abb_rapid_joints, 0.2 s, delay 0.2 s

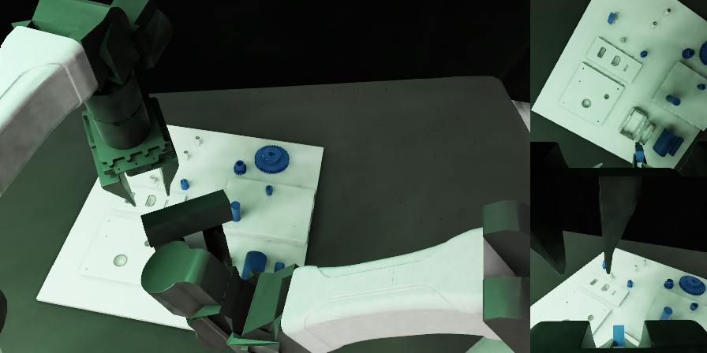R joints 68 85 42 13 50 23, 249 45 115, 92 23 -32, 25 -97 2, 9. L joints -28 102 106 -83 -6 -41, 285 87 195, 21 0 -98, 23 -97 5, 41. Camera -121 -8 717, 62 -8 -78, -13 -99 0
T_ROB_R: MoveAbsJ [68.1,85.2,42.1,13.1,50.0,22.7], vmax, fine, tool0;
T_ROB_R: g_MoveTo 9.5;
T_ROB_L: MoveAbsJ [-27.8,102.1,105.7,-83.1,-5.6,-40.8], vmax, fine, tool0;
T_ROB_L: g_MoveTo 40.9;

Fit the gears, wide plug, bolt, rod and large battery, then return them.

T_ROB_R: MoveAbsJ [68.4,85.2,41.8,13.8,50.0,22.7], vmax, fine, tool0;
T_ROB_R: g_MoveTo 0.0;
T_ROB_L: MoveAbsJ [-31.7,108.2,109.4,-84.6,-7.1,-46.0], vmax, fine, tool0;
T_ROB_L: g_MoveTo 41.5;
